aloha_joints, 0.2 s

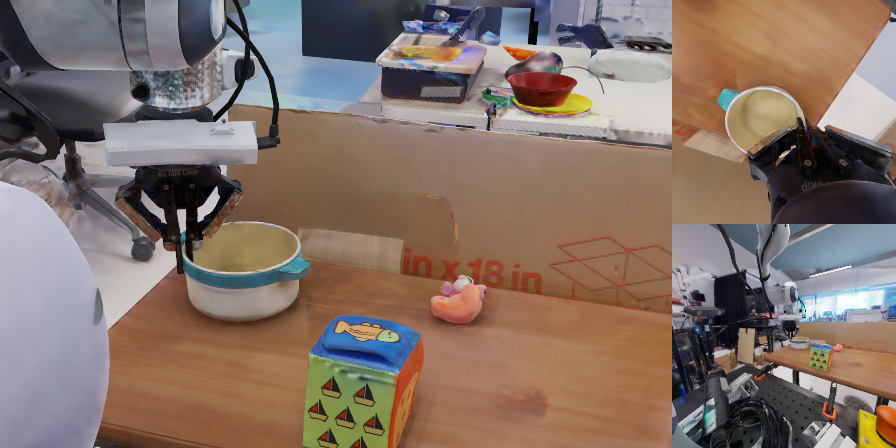R joints 12 33 6 -111 -4 144 -9, 600 197 49, 0 1 -100, -49 87 0, 7. Camera -117 -242 467, 85 32 -42, 35 -94 0
[0.203, 0.574, 0.106, -1.935, -0.067, 2.508, -0.166, 0.08]

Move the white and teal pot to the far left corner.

[0.212, 0.580, 0.097, -1.932, -0.075, 2.515, -0.157, 0.53]
